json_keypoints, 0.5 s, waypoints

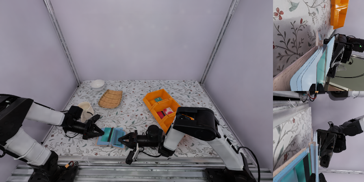R 144 104 69, 5 100 -6, 0 6 100, 3. L 181 212 72, -5 -94 -35, 3 -35 94, 2. Camera -169 8 666, 77 2 -64, 2 -100 -1
{"right": {"points": [138.9, -15.2, 76.3, 144.4, 103.7, 57.6, 144.4, 105.1, 80.7]}, "left": {"points": [187.4, 324.7, 114.0, 181.2, 208.5, 82.4, 180.6, 216.2, 61.9]}}

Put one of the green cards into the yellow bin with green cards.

{"right": {"points": [138.6, -16.8, 73.6, 142.7, 102.0, 54.1, 142.9, 103.5, 74.0]}, "left": {"points": [185.4, 337.2, 140.0, 179.4, 221.8, 106.2, 179.3, 229.0, 87.6]}}
